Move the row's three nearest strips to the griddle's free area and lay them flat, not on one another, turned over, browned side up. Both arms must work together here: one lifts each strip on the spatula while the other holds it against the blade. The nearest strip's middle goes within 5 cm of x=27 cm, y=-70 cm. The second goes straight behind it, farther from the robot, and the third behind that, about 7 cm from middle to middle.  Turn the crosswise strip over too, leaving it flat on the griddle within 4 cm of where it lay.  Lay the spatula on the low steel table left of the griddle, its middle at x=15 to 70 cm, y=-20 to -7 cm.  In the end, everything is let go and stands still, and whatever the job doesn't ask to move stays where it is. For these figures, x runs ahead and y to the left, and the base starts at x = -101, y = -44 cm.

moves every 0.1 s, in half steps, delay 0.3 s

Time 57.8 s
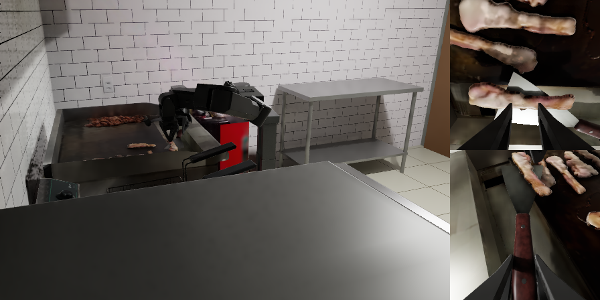C520 R448646708500561421401508507024e435614822 L441640667503600501465500594030e503578631

R475488549499508510490 L463482547499504504500
R477488545499508508490 L466482542499504504500
R475484545499508508490 L461482545499506506500
R470482554499510510490 L455480558499508506500
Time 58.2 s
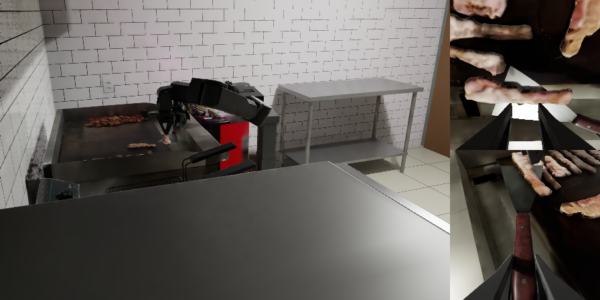C520 R443644717490558419401501513024e438613833 L435636679499600499471500596030e495575638

R466478556499512510490 L457478559501508506500
R470478554499510506490 L458480557501508506500
R470476552497508506490 L456484554501508504500
R468474552497510504490 L455486558499508504500
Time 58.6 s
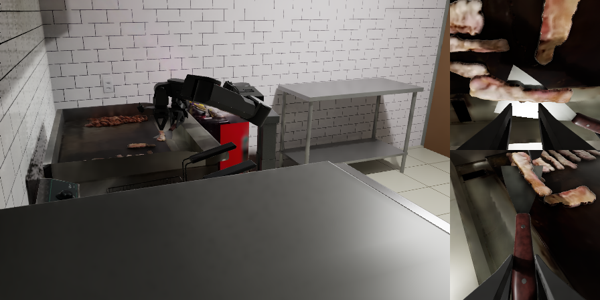C520 R438643725484558420402499519024e442612841 L429633687495600498475501597030e488573644

R468476554500512502490 L453486558499508506500
R466476556499512504490 L451486562501510504500
R463478559497512504490 L449488561502510502500
R461482563498514502490 L445490563500508502500
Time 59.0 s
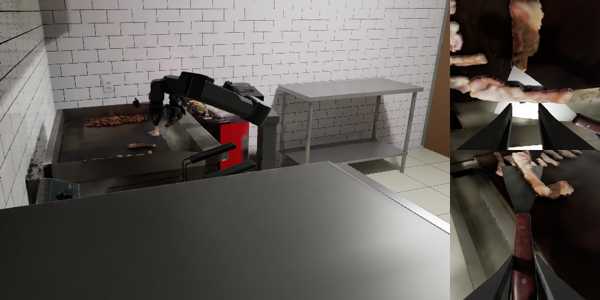C520 R434641733479557421403497523024e446611849 L422631696492600498480500598030e482572650

R467484548498512502490 L459490547
R470486542500512502490 L462494543502504502500
R468488540500510502490 L462496539502506500500
R466488544498510502490 L464496541500506500500
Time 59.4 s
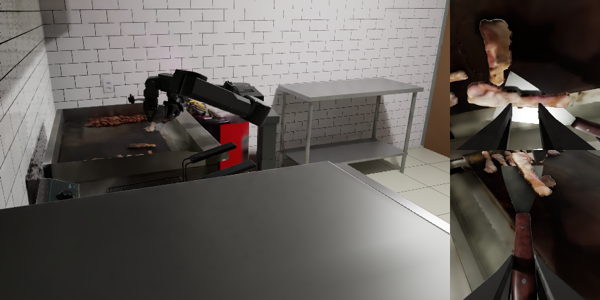C520 R429639744474557422405497530024e452610858 L413630708490600499489500599030e474571661

R466488540498512502490 L468494538
R474488529498510502490 L478496525
R481490523498506502490 L481500520502502502500
R481490523498506502490 L483502518
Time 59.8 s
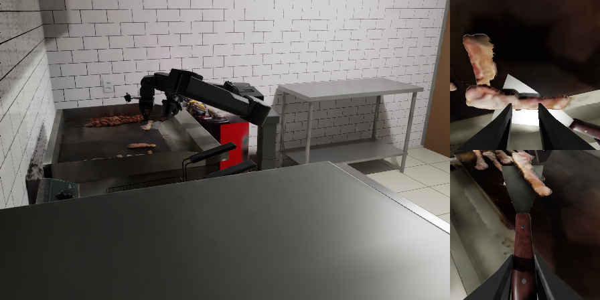C520 R425638750470557423406496534024e456610863 L407629715491600500493500600030e469572668

R476492527500508500490 L483502520e490496525
R479492523500508500490 L483500522500502502500e492494529
R483490518498506502490 L492502515
R488490514 L493502509
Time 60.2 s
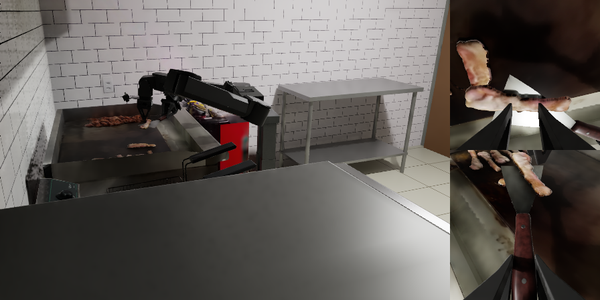C520 R423638753469557424407496535024e457610865 L404630718490599501494499600030e468572671

R488490512 L495506505
R488492510 L497506506
R488492510 L497504506
R488492510 L499500506
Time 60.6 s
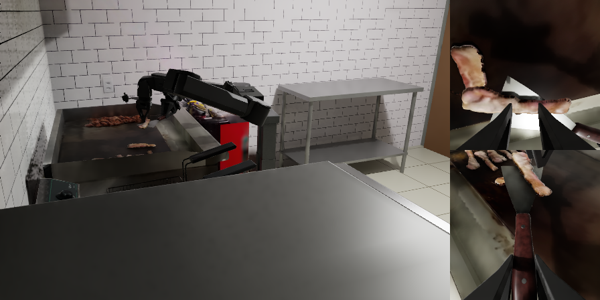C520 R422638754468557424407496536024e458610865 L403631719489599500495499600030e467572673

R490492511 L499500506
R493492505 L499500506
R498494502 L499498506
L499500506
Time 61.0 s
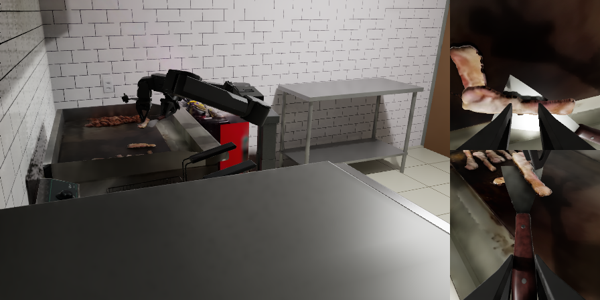C520 R422638755467557424407496537024e458610866 L403632719489599500495499600030e466573673

L497498506
L497498504
hold
hold
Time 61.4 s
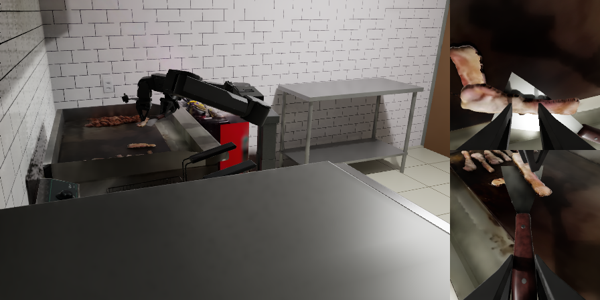C520 R421637755466556424408496538024e459609866 L403632720489599500496499600030e466573673

hold
L497478493495508507500
L492458487490516515500
L493454477487522522500
L498462473486526524500
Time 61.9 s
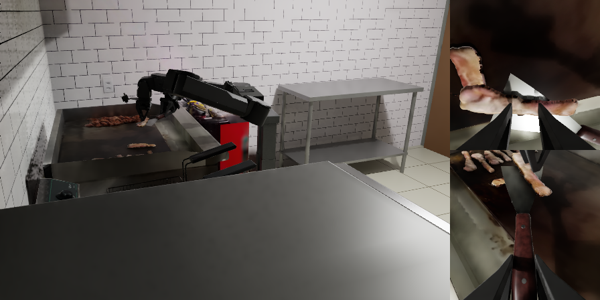C520 R421637755466556424408496538024e459609866 L403632720489599500496499600030e466572673

L505482464485526522517
L506486460484526524517
L509486463484526524509
L512486461485526522500e540480461
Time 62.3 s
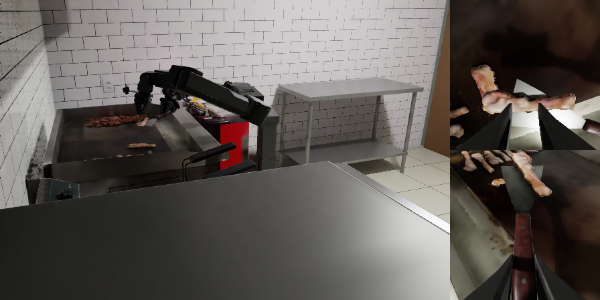C520 R421637755466556424408496538024e459609866 L400624718473596495512509599034e470568671

L512490461485528522500e540484459
L512492459482526524500
L514500462485524522500
L515504464485526520500
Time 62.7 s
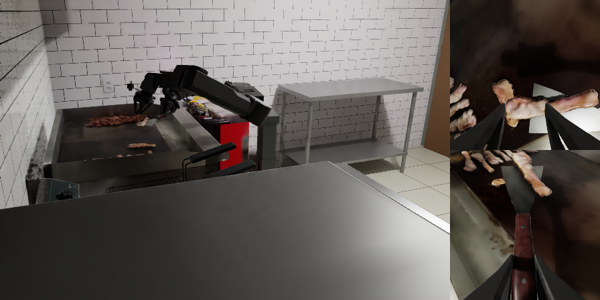C520 R421637755466556424408496538024e459609866 L398621712455589492528523593046e476566665

L517504466485528522500
L518504462485526522500
L521510467485526520500e531530440
L519510468485526522500e529538437
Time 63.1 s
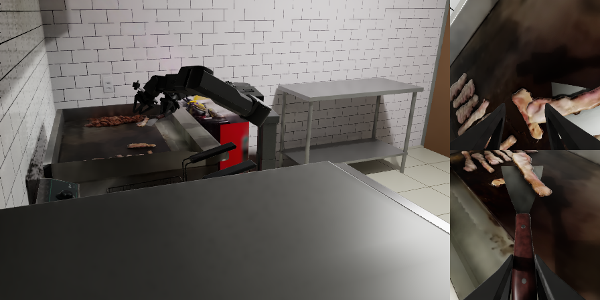C520 R421637755466556424408496538024e459609866 L398620707440579492538537585046e481565658

L520522475491526519500
L521526477487526518500
L523526477485526518500
L523528477487526518500e528550445
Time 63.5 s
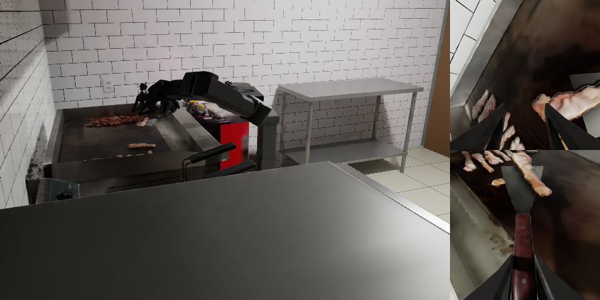C520 R421637755466556424408496538024e459609866 L398618700423563497544557570046e487569647

L521530479487526518500e526560443
L521534483492524517500
L522524489489526521500
L523528491487526520500
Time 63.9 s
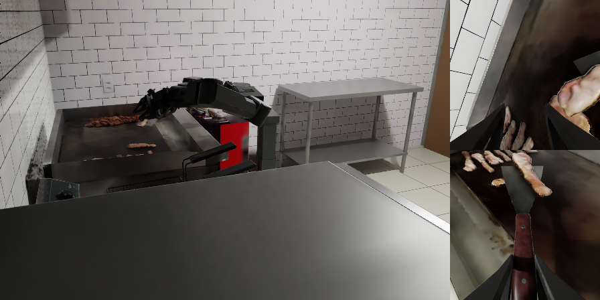C520 R421637755466556424408496538024e459609866 L399620697414550504544572554046e491574641

L522536485487524518500e526556459
L522536489488524516500e524562459
L518530490491522519500
L517520496489524523500
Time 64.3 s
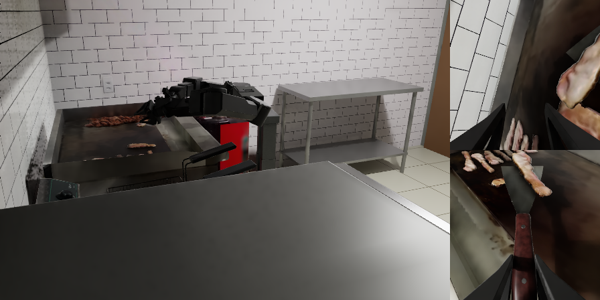C520 R421637755466556424408496538024e459609866 L401623695408535518539584539046e495581634

L513518496495514509500
L510526487495508505500e515534482
L509516493492516515500e515540480
L508518487494512513500
